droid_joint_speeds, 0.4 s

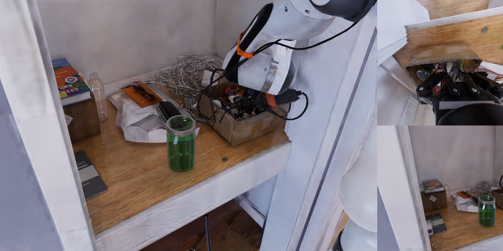R joints -11 20 -7 -133 33 171 -37, 553 -217 101, 32 -5 -95, 20 98 2, 31. Camera -81 509 756, 64 -48 -60, -60 -80 0

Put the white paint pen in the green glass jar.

[-0.06, 0.03, 0.06, 0.01, 0.01, 0.03, -0.01, 0.65]
